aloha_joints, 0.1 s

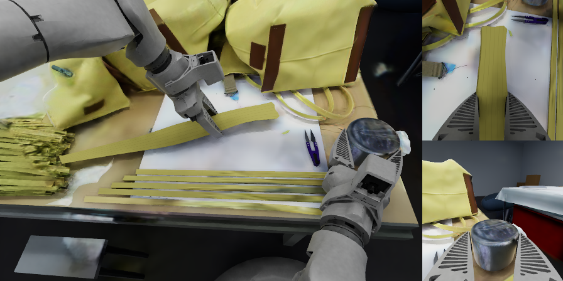R joints -66 13 -28 -88 -7 1 -55, 532 -126 57, 85 -46 -26, -47 -88 0, 97. L joints -24 48 93 -68 -29 26 -57, 600 223 32, 9 -33 -94, -97 -26 0, 58. Camera 244 131 512, 53 17 -83, 12 -98 -13
[-0.412, 0.832, 1.621, -1.188, -0.507, 0.445, -0.999, 0.48, -1.153, 0.235, -0.497, -1.535, -0.121, 0.022, -0.961, 0.81]

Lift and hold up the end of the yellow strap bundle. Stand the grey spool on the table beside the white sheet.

[-0.407, 0.827, 1.623, -1.179, -0.504, 0.439, -0.998, 0.21, -1.148, 0.235, -0.490, -1.518, -0.117, 0.040, -0.962, 0.53]
